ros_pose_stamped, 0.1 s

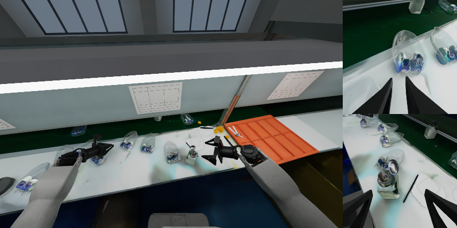R 440 -140 158, 36 78 -51, 91 -42 0, 89. L 499 471 89, 68 -44 -58, -43 -89 16, 22. Base. Camera 158 60 728, 71 0 -70, 0 -100 0
right_pose: {position: {x: 0.4404, y: -0.1401, z: 0.1581}, orientation: {x: -0.733, y: -0.468, z: -0.417, w: 0.266}}
right_gripper: {position: 0.0889}
left_pose: {position: {x: 0.4993, y: 0.4714, z: 0.0888}, orientation: {x: 0.875, y: -0.163, z: 0.423, w: 0.172}}
left_gripper: {position: 0.0216}
base: {forward: 0.0000, left: 0.0000, turn_left: 0.000}

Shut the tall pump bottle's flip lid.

right_pose: {position: {x: 0.4423, y: -0.1380, z: 0.1610}, orientation: {x: -0.724, y: -0.481, z: -0.414, w: 0.270}}
left_pose: {position: {x: 0.4991, y: 0.4709, z: 0.0883}, orientation: {x: 0.875, y: -0.163, z: 0.423, w: 0.172}}
left_gripper: {position: 0.0223}
